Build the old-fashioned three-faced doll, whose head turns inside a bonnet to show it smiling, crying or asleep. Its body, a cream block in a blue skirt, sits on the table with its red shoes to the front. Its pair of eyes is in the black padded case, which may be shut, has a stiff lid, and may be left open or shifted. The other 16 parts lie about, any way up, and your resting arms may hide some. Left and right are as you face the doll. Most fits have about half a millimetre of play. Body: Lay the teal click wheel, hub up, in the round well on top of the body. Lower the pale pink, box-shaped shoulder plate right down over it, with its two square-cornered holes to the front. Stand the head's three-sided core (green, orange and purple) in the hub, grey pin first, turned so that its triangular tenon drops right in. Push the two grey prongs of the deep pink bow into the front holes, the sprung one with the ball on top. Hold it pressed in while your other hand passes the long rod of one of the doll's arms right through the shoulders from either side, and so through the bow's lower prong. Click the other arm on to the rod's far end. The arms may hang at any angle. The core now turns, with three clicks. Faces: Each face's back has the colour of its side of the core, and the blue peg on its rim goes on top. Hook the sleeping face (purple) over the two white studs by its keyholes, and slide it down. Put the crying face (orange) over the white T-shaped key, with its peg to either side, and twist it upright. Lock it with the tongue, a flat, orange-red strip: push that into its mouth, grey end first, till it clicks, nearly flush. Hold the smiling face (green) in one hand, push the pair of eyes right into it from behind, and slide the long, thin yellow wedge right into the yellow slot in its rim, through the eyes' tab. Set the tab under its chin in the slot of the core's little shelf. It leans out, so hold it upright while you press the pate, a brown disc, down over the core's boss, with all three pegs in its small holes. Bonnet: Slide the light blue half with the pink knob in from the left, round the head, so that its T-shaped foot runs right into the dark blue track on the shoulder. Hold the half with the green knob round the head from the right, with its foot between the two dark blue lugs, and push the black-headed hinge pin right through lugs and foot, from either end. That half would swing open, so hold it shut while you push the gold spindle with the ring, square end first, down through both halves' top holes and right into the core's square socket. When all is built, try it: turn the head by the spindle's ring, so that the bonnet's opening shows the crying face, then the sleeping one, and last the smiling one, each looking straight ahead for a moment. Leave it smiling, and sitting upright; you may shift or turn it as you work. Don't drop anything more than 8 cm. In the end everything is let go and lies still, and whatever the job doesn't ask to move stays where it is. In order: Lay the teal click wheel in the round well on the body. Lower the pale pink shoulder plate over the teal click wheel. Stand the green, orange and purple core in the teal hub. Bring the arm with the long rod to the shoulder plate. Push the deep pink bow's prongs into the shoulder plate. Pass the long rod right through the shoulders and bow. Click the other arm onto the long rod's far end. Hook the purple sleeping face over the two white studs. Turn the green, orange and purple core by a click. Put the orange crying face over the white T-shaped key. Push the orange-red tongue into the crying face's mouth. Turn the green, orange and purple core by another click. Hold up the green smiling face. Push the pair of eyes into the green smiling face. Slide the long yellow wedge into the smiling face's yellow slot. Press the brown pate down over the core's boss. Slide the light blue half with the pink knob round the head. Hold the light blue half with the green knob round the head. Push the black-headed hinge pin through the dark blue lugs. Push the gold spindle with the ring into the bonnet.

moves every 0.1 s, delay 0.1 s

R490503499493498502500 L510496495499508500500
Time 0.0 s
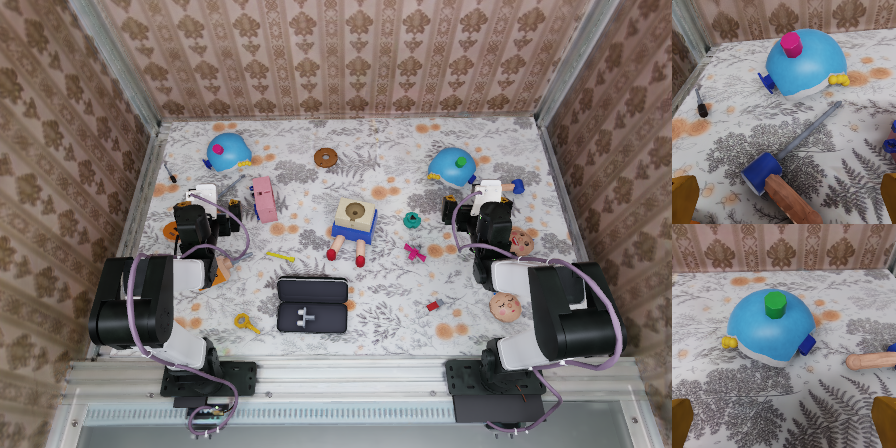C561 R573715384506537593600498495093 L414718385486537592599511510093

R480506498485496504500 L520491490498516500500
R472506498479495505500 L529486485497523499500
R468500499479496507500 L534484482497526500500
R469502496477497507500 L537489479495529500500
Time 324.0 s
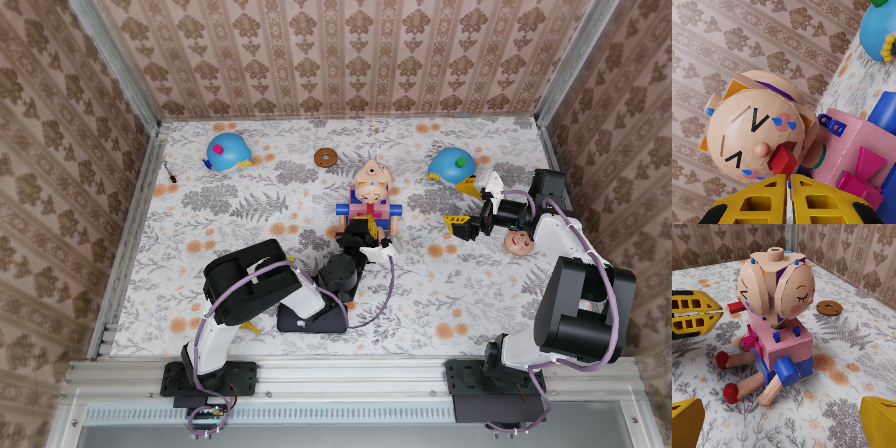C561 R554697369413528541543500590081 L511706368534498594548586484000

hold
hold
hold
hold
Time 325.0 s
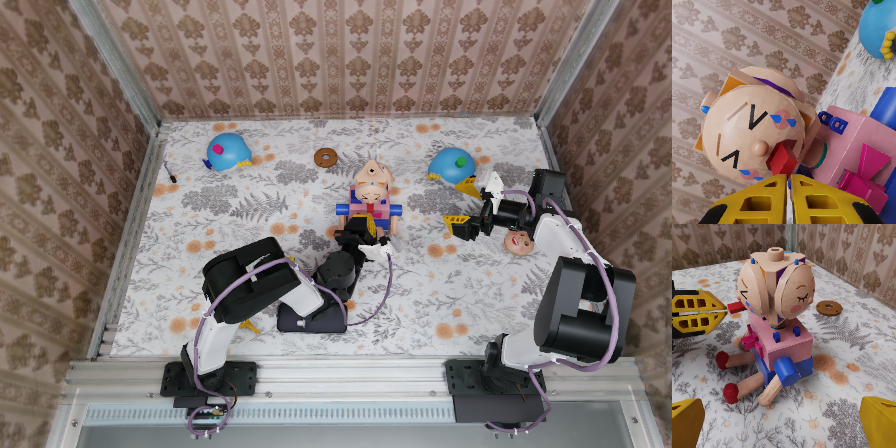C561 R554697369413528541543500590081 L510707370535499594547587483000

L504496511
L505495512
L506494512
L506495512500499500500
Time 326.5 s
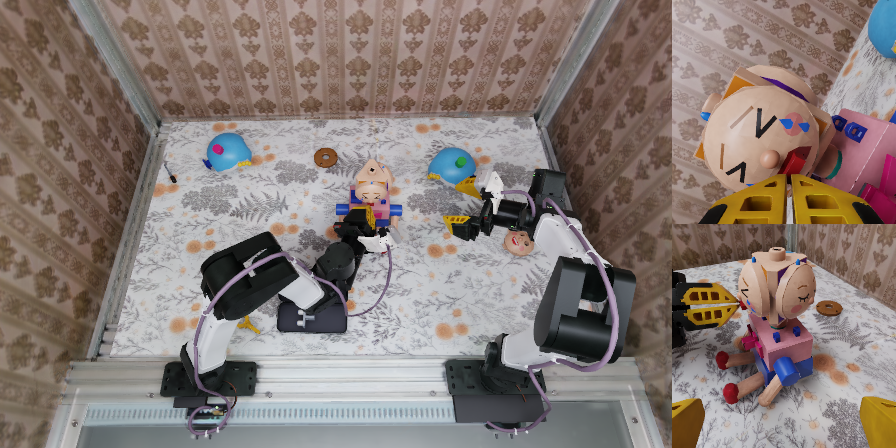C561 R554697369413528541543500590081 L510705374534498594548586484000

L501503503
L500503503
L500503503
L501503503
L501503503
L501503503
L500503503
L500503503
L500503503
L500503503
R492511506499495499500 L503503501498499502500
R483522511499490498500 L507503498497499502500
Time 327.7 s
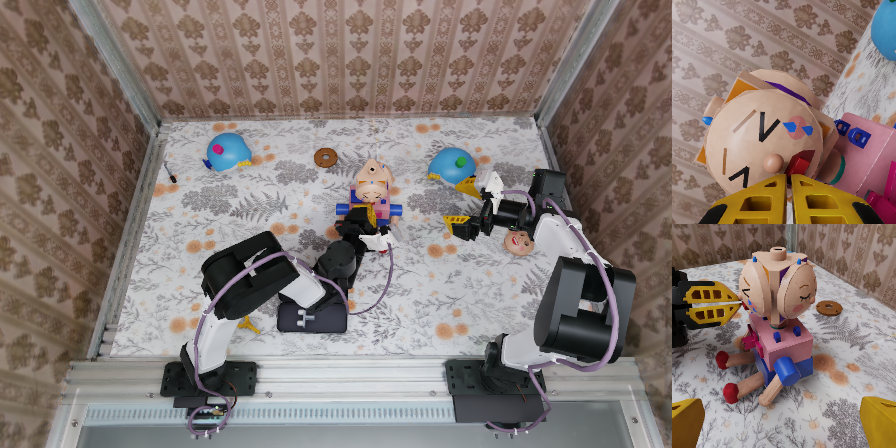C561 R554697369413528541543500590081 L511704375534498594548586485000

R481525512499488497500 L508503498497499502500
R477529511500486496500 L505504492497499502500
R476529512501485496500 L502503488
R480526510501487496500 L501503487
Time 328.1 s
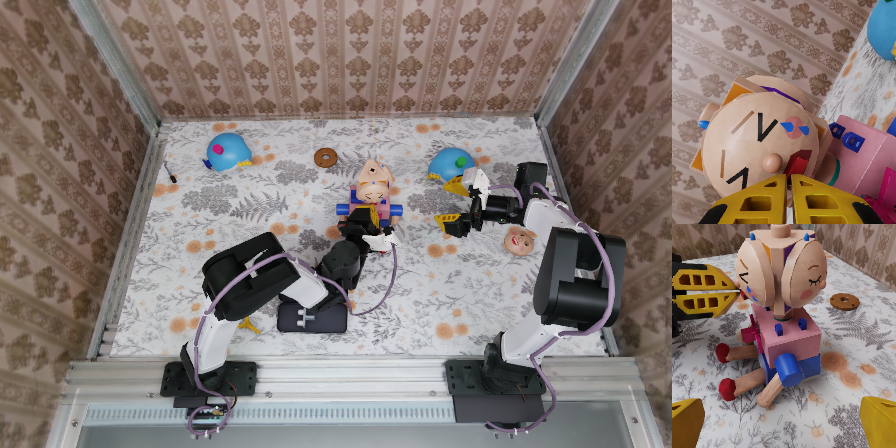C561 R549704374410530531532501595081 L512705374533499594547587484000

R478531509500486496469 L496501480
R478532508500485495469 L491498473
R480528508500486496483 L488498474
R478532506499485495500 L483483482498503503500
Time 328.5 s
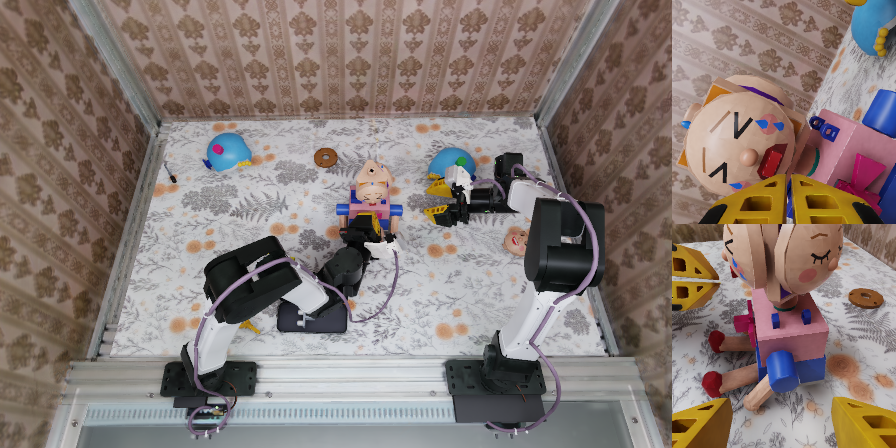C561 R543713380407533518519500598051 L513708370534503594543588481000

R477534505498484495500 L478468493497506505500
R480530503498486496500 L479467496497507505500
R486522495497491497500 L480470499494511508500
R493512489496495498500 L483484498489515515500
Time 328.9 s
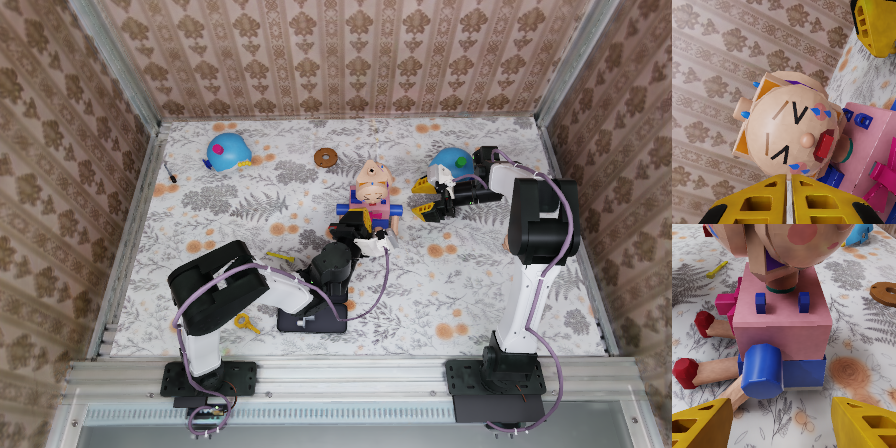C561 R538721385407537506506498600050 L507698369536504593542589480000

R496505491497497499500 L485492498484519518500
R496504493497498500500 L488492498482521516500
R496504493497498500500 L497496497479522514500
R496505494497498500500 L503498496478523513500
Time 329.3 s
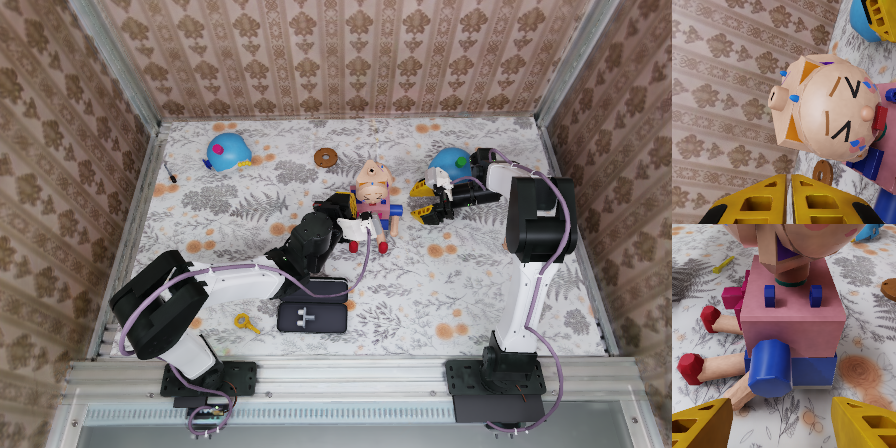C561 R537722384407538504504498600050 L501691373545520587528589465000

R496504494497498500500 L505501494477524511500
R497504496 L504502493477523510500
R498503498 L505502492476523509500
L507502491476523508500
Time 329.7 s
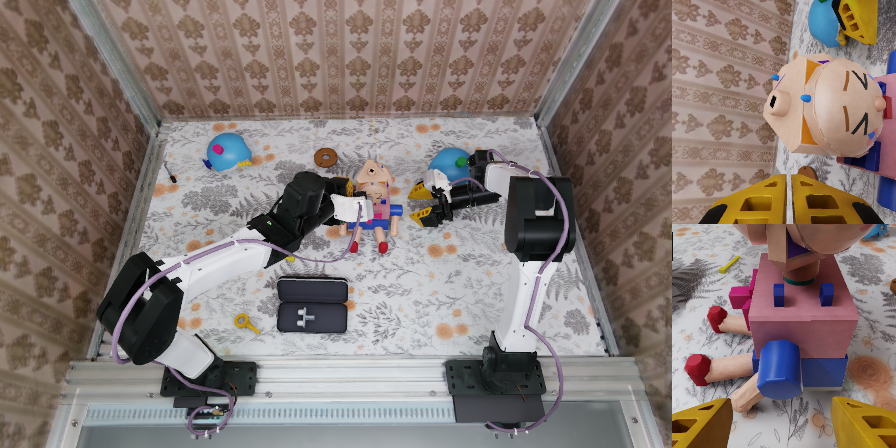C561 R536723382407538502502501600050 L500688378556540572512582445000

L508508492475522507534
L507516490473522507534
L507517489472521505522
L507513489471520502500
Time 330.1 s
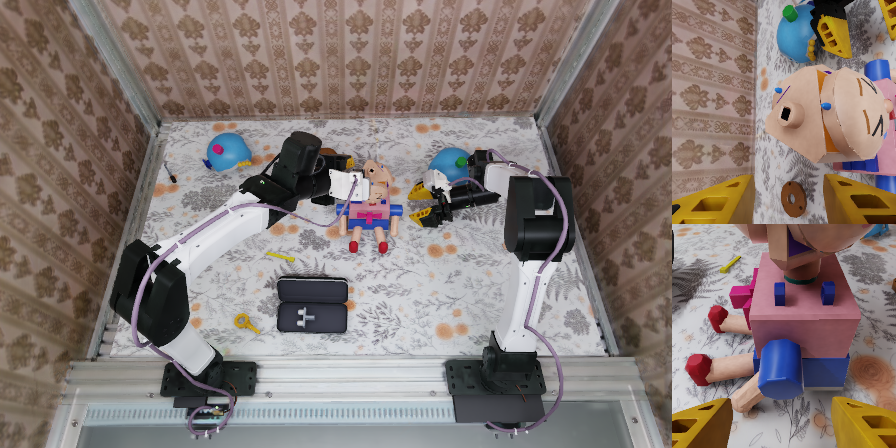C561 R536723382407538501502501600050 L502686382564556553498570428033

L507509488471518499500
L506507487470517497500
L506507485470515495500
L506506485469514494500
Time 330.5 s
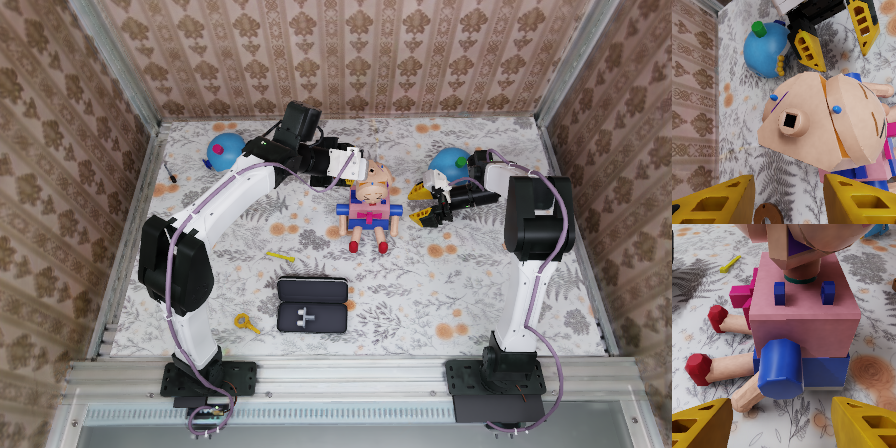C561 R536723382407538501502501600050 L504686387570565530489552415033

L506505484469513492500
L506502485469512491500
L504502481475510493500
L504501481476509492500
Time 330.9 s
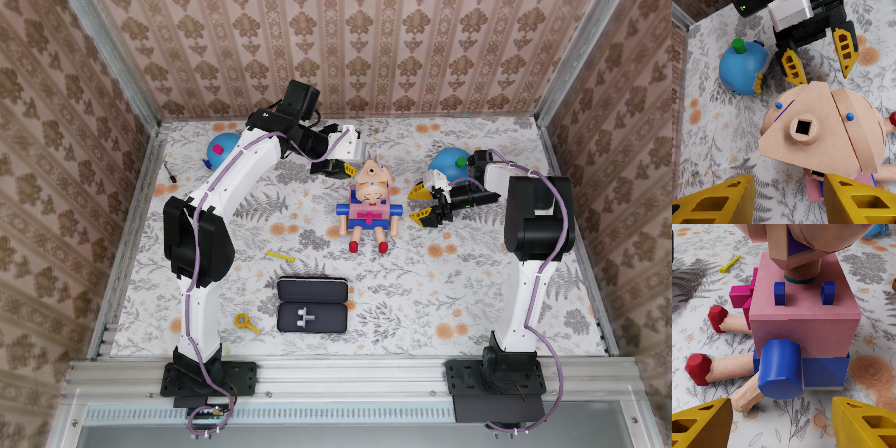C561 R536723382407538501502501600050 L505687390576564510484532407033

L504500481477508492500
L505498486478507491500
L504499488477506490500
L504499488476505490500
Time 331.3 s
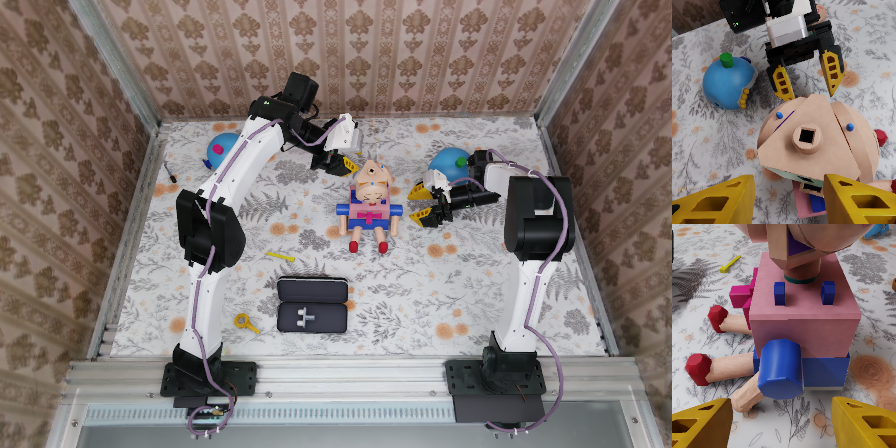C561 R536723382407538501502501600050 L506687391581559497482520404033

L504498487477505490500
L504497485480504492500
L503498483484503495500
L502497482487502496500
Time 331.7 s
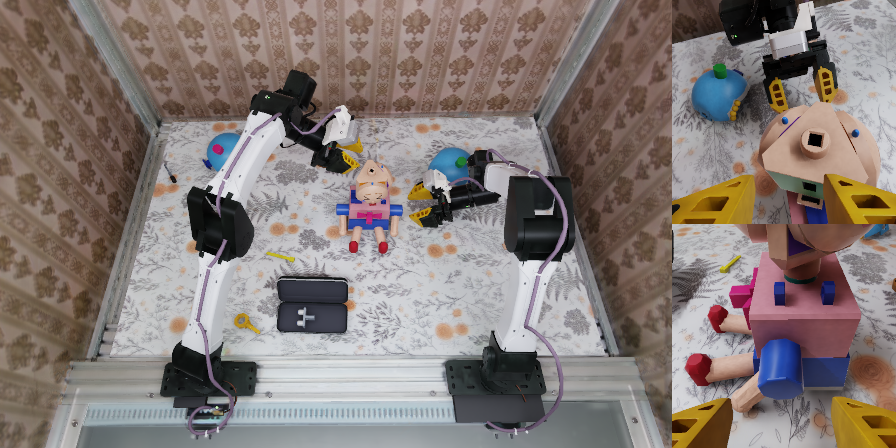C561 R536723382407538501502501600050 L507687392584552489481511403033

L502497485489502497500
L502498486490502498500
L502498486491502498500
L502498489493501498500
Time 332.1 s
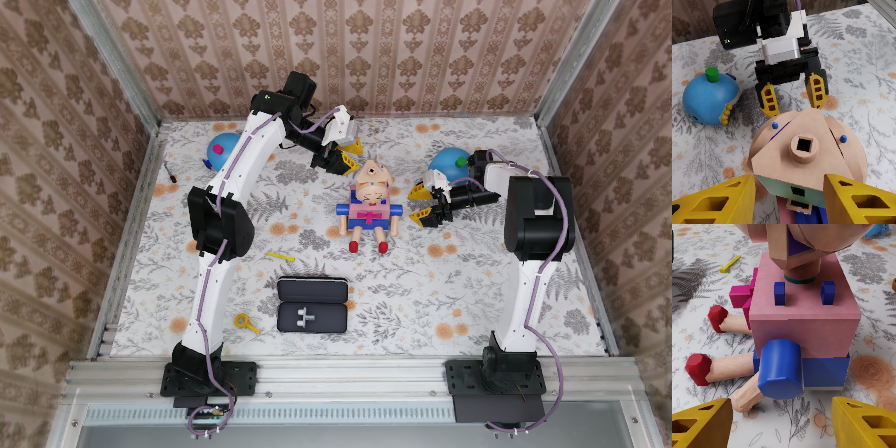C561 R536723382407538501502501600050 L507686391585550486480507402033

L502500493495501499500
L501501495496500500500
L500500497
hold
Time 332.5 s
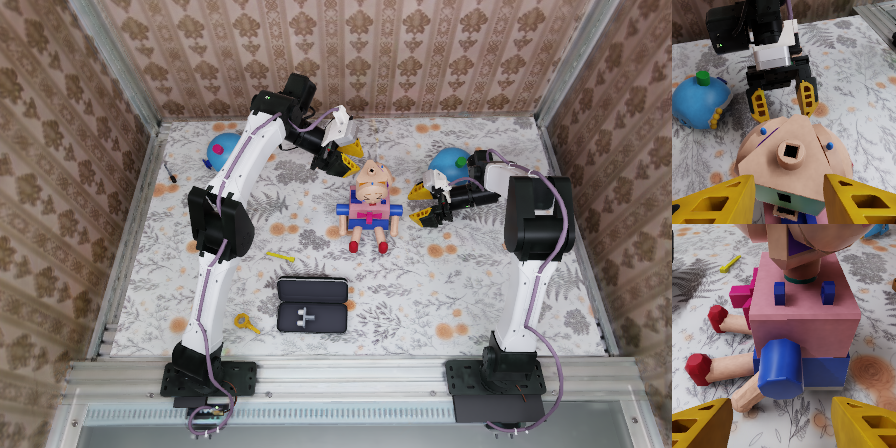C561 R536723382407538501502501600050 L507686388586548482479501402033

hold
hold
hold
hold
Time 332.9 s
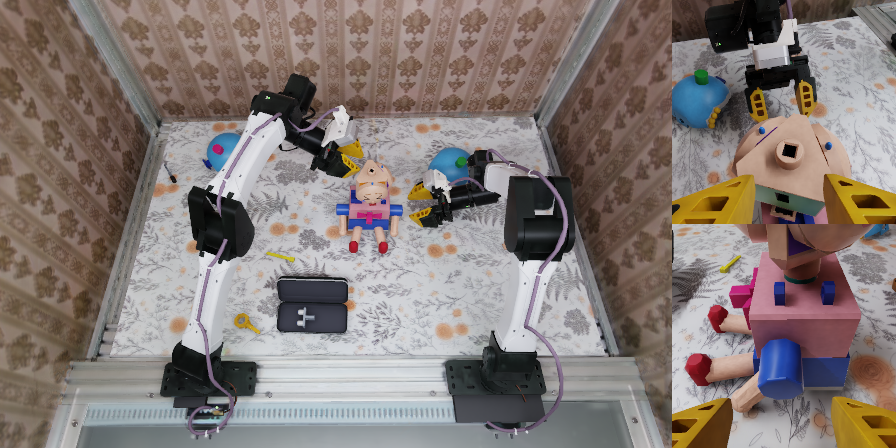C561 R536723382407538501502501600050 L507686388586548482479500402033

hold
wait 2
R492503500501501500491 L506502498
R485505500501501500492 L512504496
R486505500501501500495 L512502496
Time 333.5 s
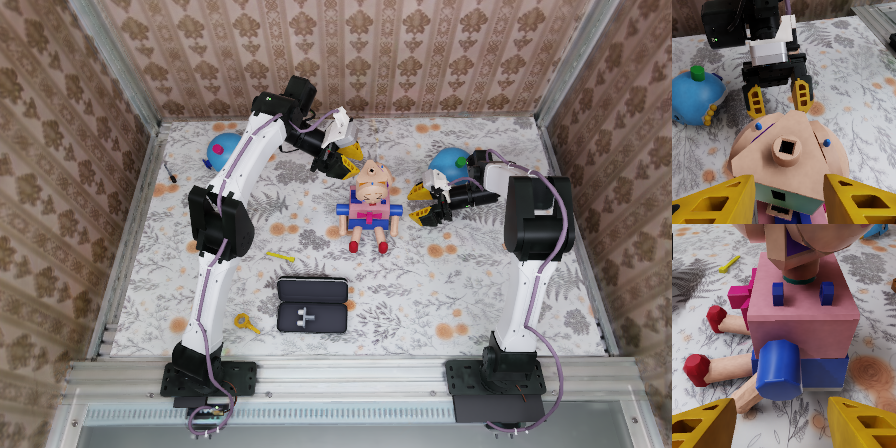C561 R535724382407538501502501600045 L507689388585548480480496402033

R486503501 L515493498506499498500
R489501504502502500500 L514489501508498498500
R490501502 L514491501508498498500
R490500501 L515493502508499499500
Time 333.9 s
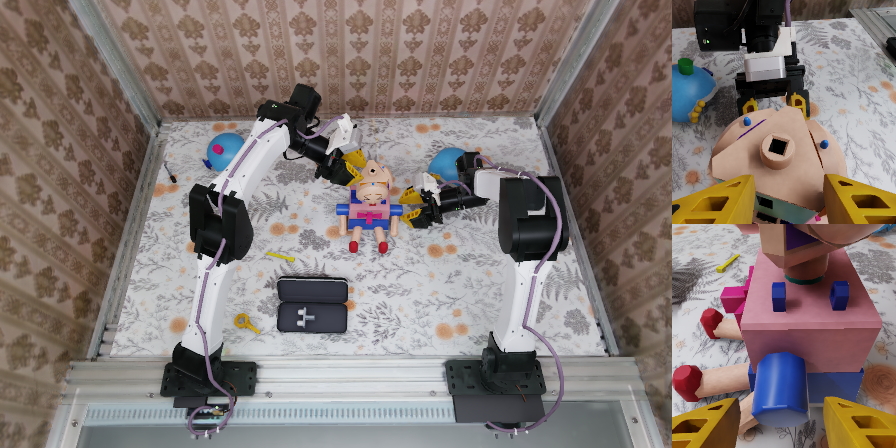C561 R531726382407538501501502600042 L509691386586548480481493402033

R491498501503501500500 L514496502507500499500
R492498502503501500500 L511497504507499500500
R496496502503502500500 L509499504507499500500
R498496501503502500500 L510501503506499500500
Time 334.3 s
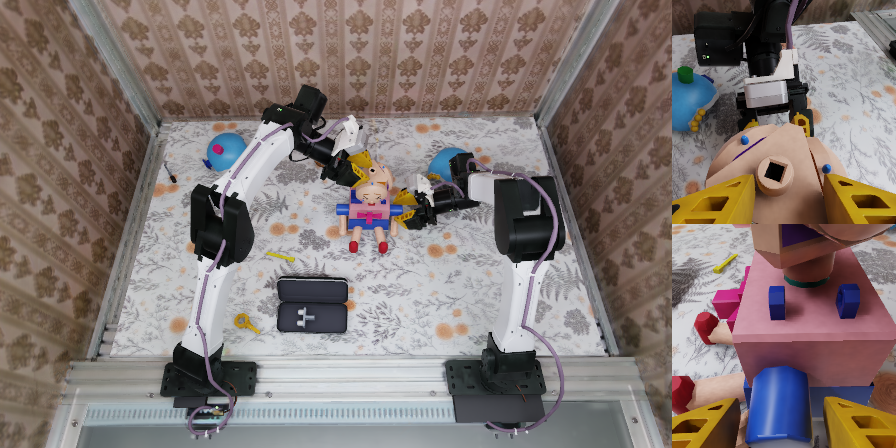C561 R527728382407538500502503600042 L512691385586547480481495402033

R500495500 L510502502506499501500
R501493501503501500500 L509501502505499501500
R500492500503501500500 L506501503505499502500
R500492500503500500500 L505501503504499502500
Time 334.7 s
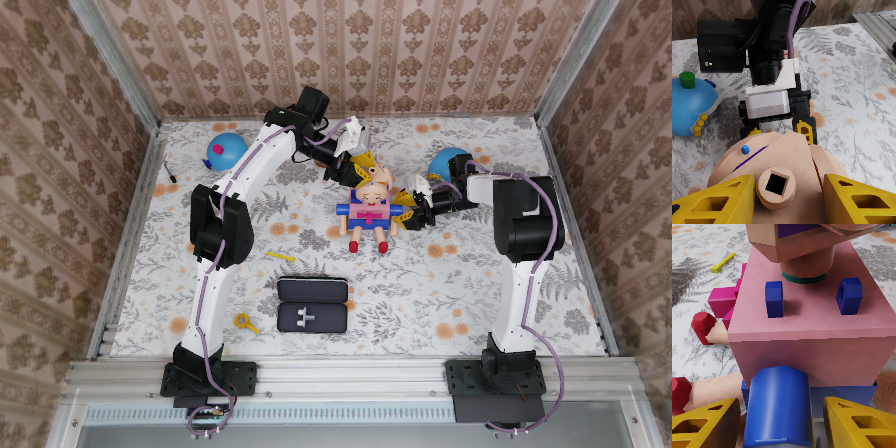C561 R527729382407538501503504600042 L514691385587546481481496402033

R501492500504500500500 L504501503504499502500
R500492501504500500500 L504501503504499502500
R500492501503500500500 L503501503504499502500
R500495501 L502501503504499502500
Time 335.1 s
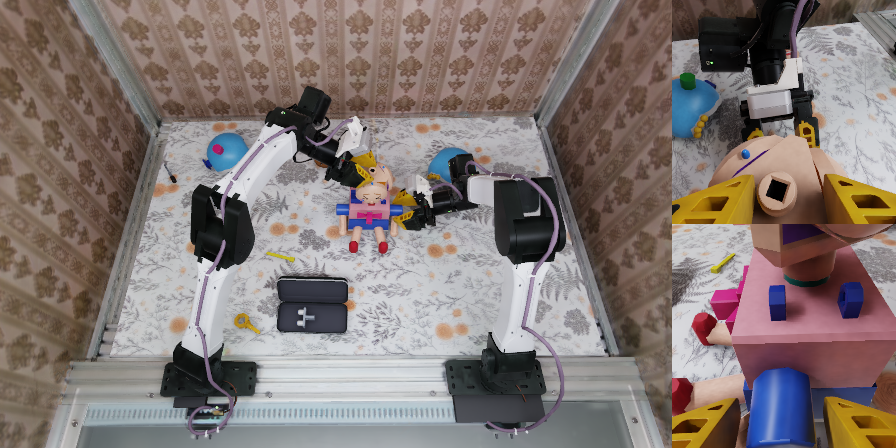C561 R527728382408538502503502600042 L514691385587546482481497402033

L500501503503499502500
L499501502
L499501502
L499501502
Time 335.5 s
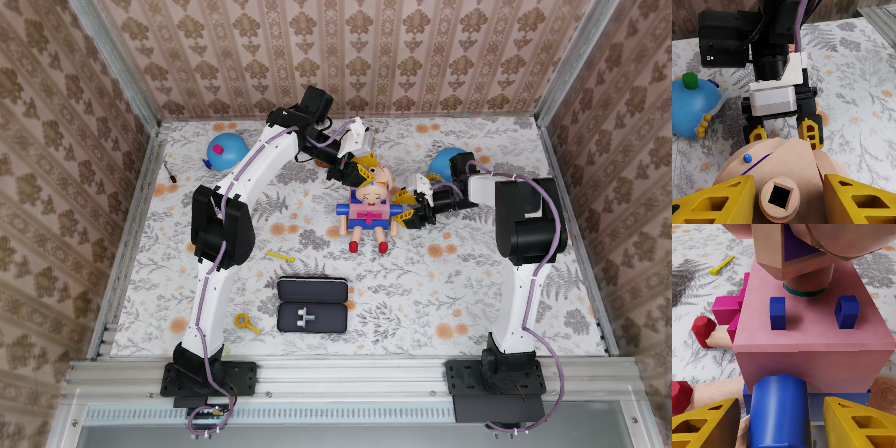C561 R527727382408538502503501600042 L515691385586548483481499402033

L499500502
hold
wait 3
R500500500500500500484 L499500502500500500493
R500500500500500500484 L498500504500500500493
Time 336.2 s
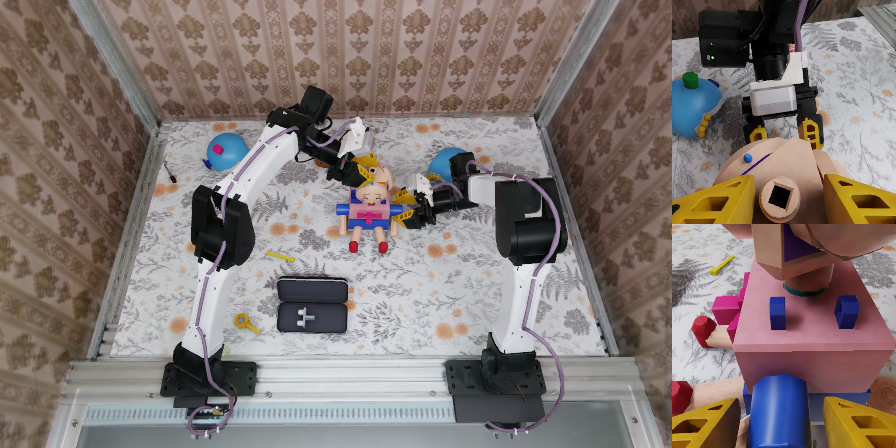C561 R527727382408538502503501600039 L515691386586548483481499402032

R500500500500500500491 L498500505
L498500504
L499501501498501498473
L500503499496502498473
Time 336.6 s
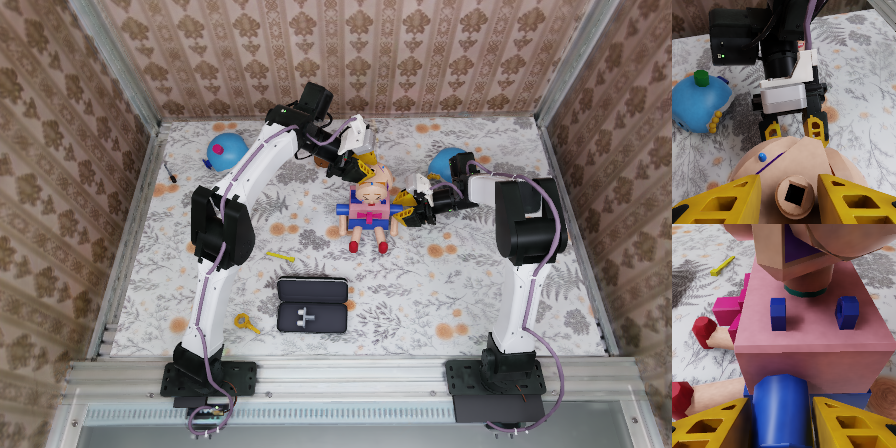C561 R527727382407538502503501600031 L515690387585550487483503401027

R500501501500500500506 L500505499496502497481
L500505499496502497481
L500505499496502497481
L500505499496502497490
L500505499496502498490
L500504499496502498490
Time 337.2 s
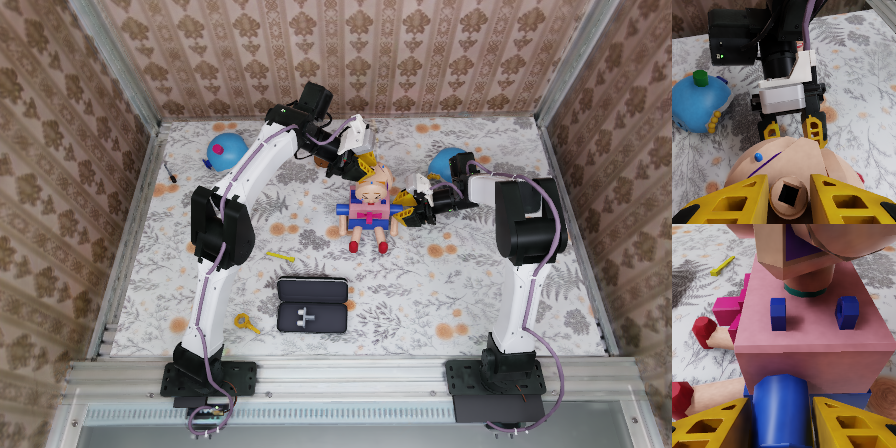C561 R527727382407538502503501600031 L514690387585550486483502402019

L501504499497502498490
L501505499497501499490
L501504499
L502504499
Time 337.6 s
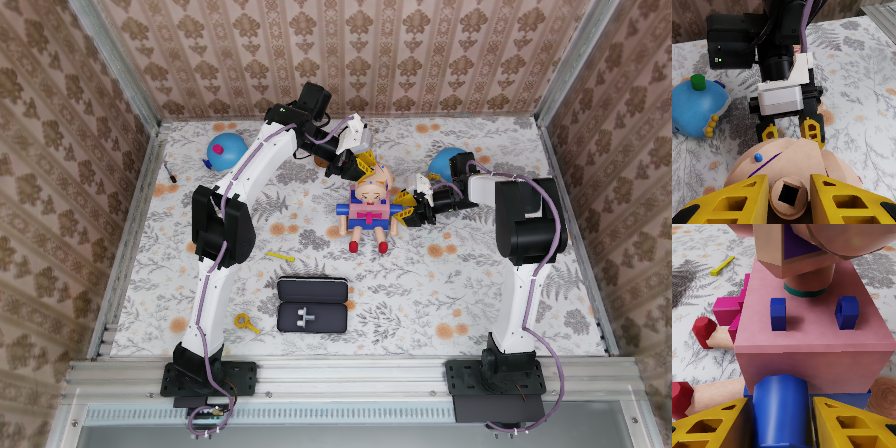C561 R527727382407538502503501600031 L514690387586548484481501402019

L501504499
L501504500
L500504501
L500504501
L500504501
L500504501
L500504501
L500504501
L500504501
L500504501
L501503499501492500490
L502501497502485499490
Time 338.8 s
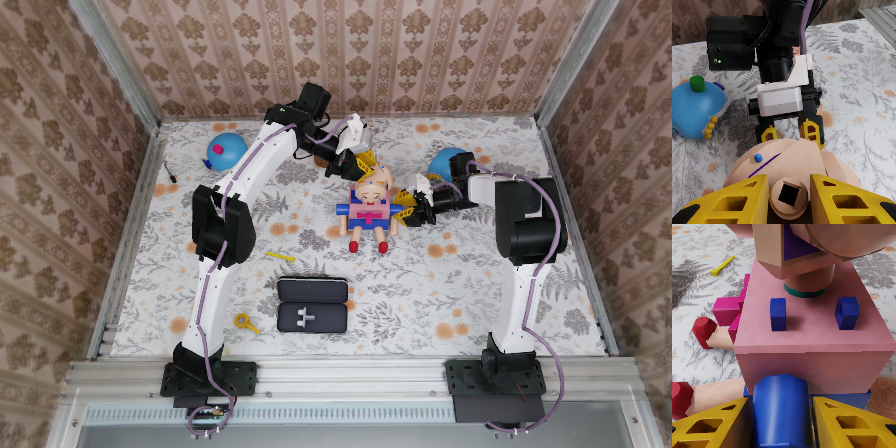C561 R527727382407538502503501600031 L514690387587546483481500402019

L502499497503485499490
L504500500502480502490
L504500502500476502490
L504500501501473503490
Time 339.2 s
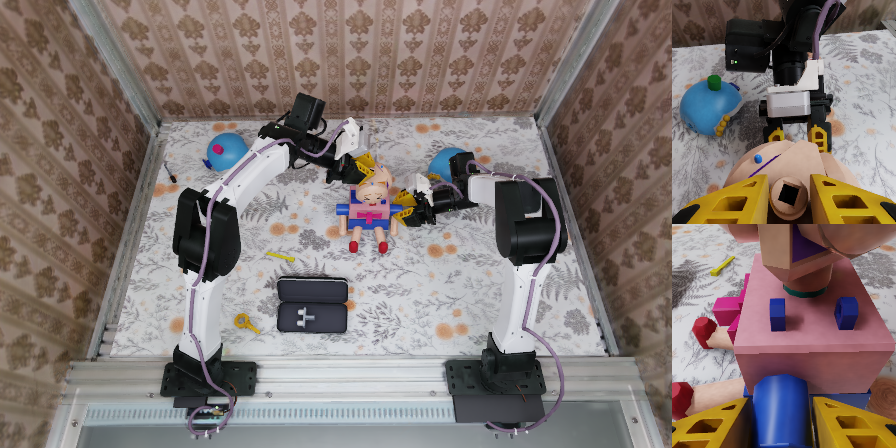C561 R527727382408538502503501600030 L514690387590543496495502400019

L503500502500470503490
L502500503499469502490
L501500503500469502490
L501500503500469501490
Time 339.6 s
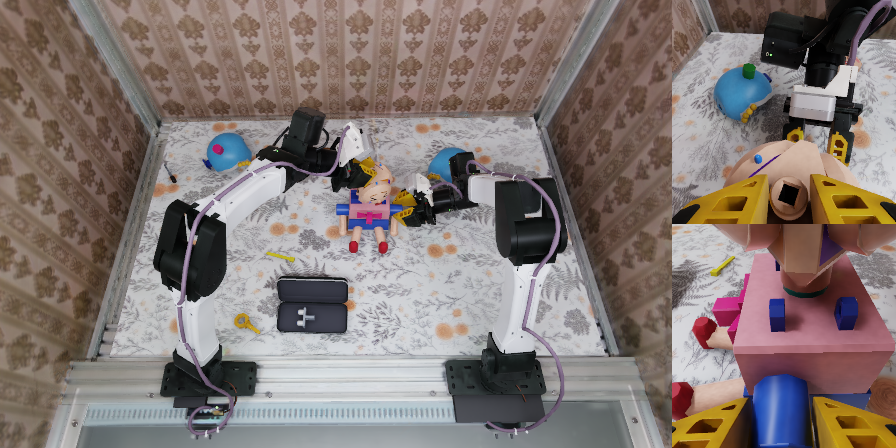C561 R527727382408538502503501600030 L515690387588544517517502402019

L500500502499468501490
L499500502499468501490
L499501502499467501490
L498500502500467500490
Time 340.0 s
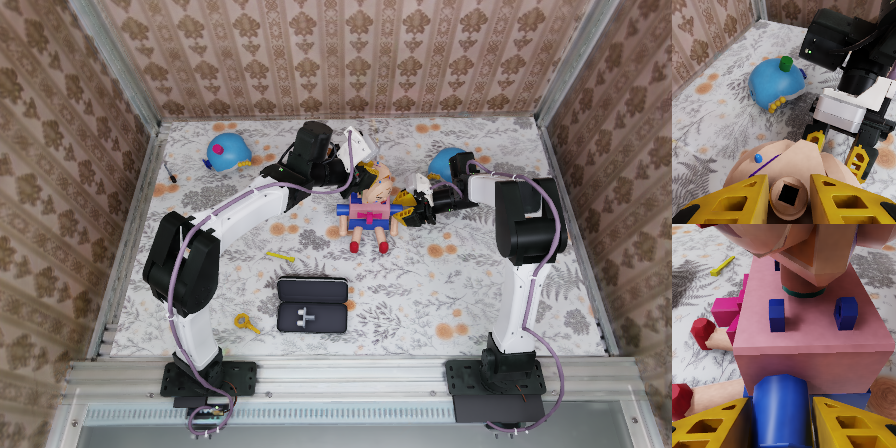C561 R527727382408538502503501600030 L514690388580546539543501410019

L498500502500467500490
L497501502500467499490
L496501502501468499490
L495501501501468498490
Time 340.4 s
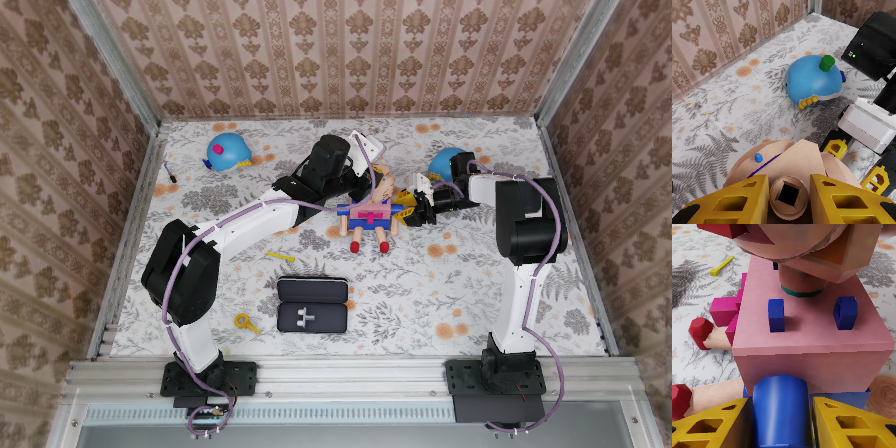C561 R527727382408538502503501600030 L515690388562548563570502429019

L495501500501469498490
L495501500501469498490
L496501501500470498490
L496501501500471499490
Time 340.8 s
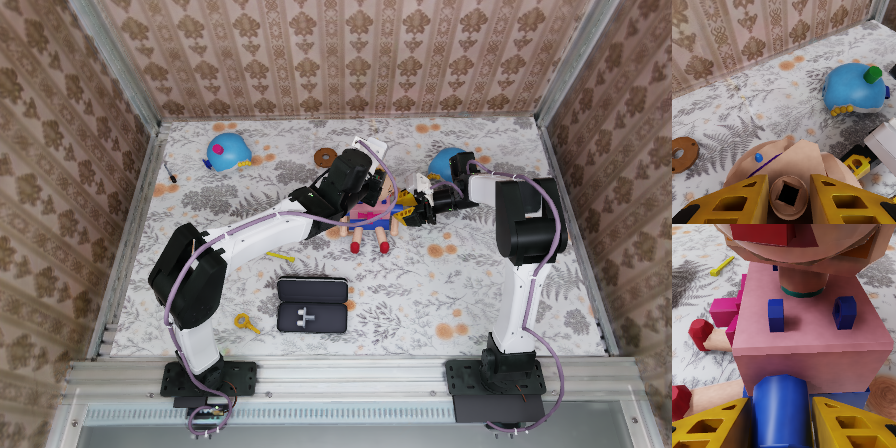C561 R527726382408538502503501600030 L514690388540547579589502454019

L496501500500471499490
L496501500500471499490
L495501500500472499490
L495501499499472499490
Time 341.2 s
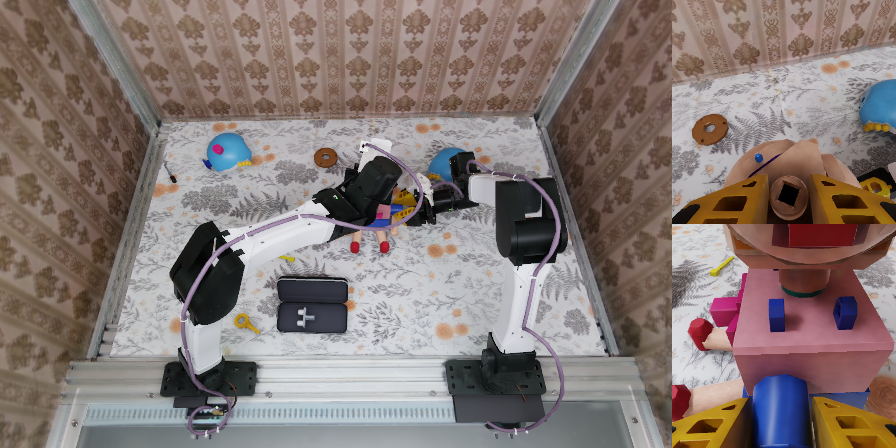C561 R527726382408538502503501600030 L513690389515546587598502482019

L495502498499473499490
L495502498499473499490
L494502496499473498490
L494502496499474498490
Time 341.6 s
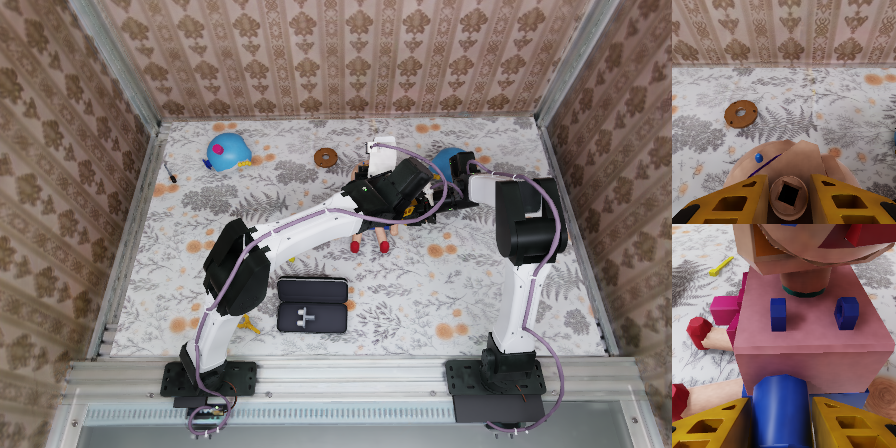C561 R527726383407538503503501600030 L513690389492546588600503508019

L494503494499474498490
L495503494500482498490
R500501498 L494503492500489497490
R500501497 L496504491499496497490
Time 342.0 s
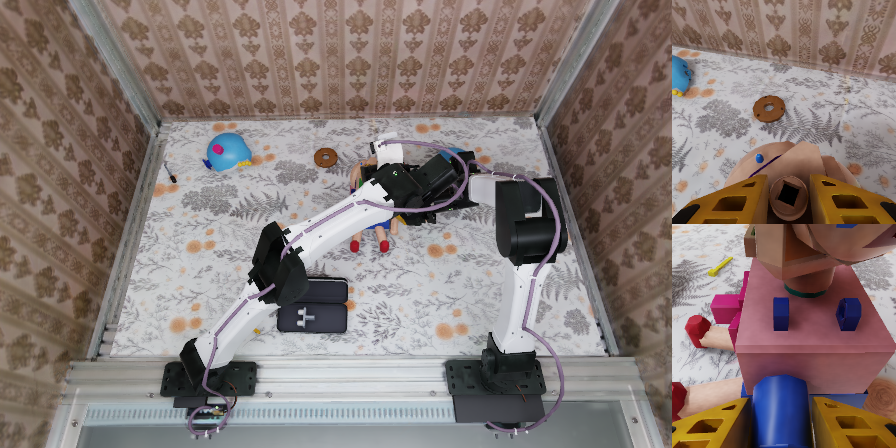C561 R527726383407538503503500600030 L512690390468545583594503534019

R500501498 L499503494498498497490
R500501498 L500503495497500498490
R501501498 L501502495497501499490
R501501498 L501503496497501499490
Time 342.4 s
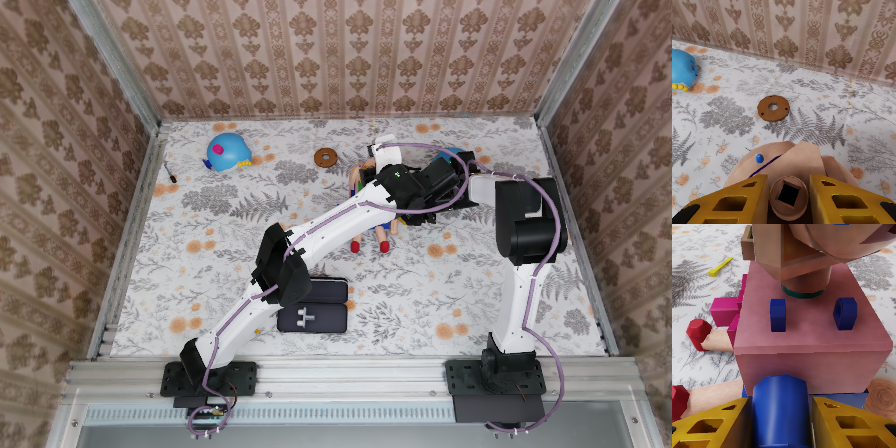C561 R527726383407538503503500600030 L511690389466544583593501538019

R500501498 L501502496497501499490
R500501498 L501502497497501499490
L501502497497501500490
L501502498497502500490
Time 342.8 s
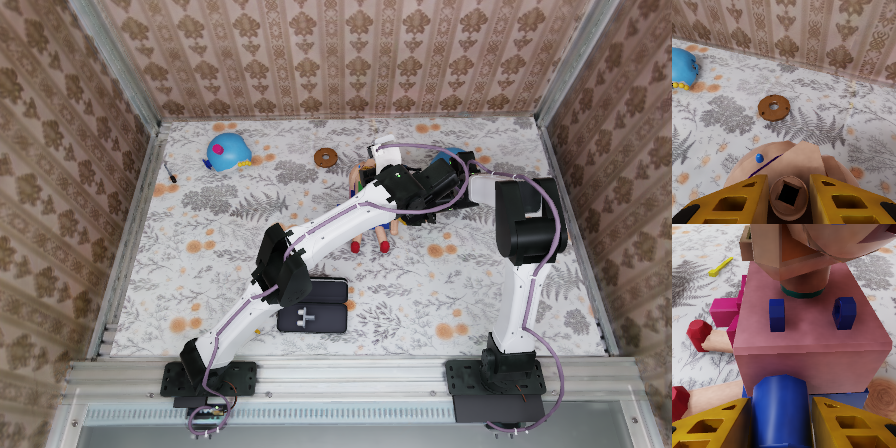C561 R527726383407538503503500600030 L511690389465544583592500538019

L501501498497502500490
L501502498497502500490
L501502498
L501502498
L501502499
L501502499
L501502499
L501501498
L501501498
R500501499500500500520 L501501499498501500515
